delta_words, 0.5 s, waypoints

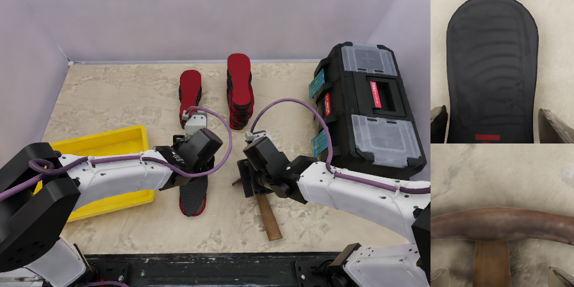R 128 671 239, -10 89 44, 97 -2 26, 65. L -57 658 316, 2 72 69, 100 0 -3, 57. Camera 694, 0 87 49, 100 0 0

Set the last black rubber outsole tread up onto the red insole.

R left 4 down 1 away 4 tipaway 1 tipleft 1 close 1 L close 40
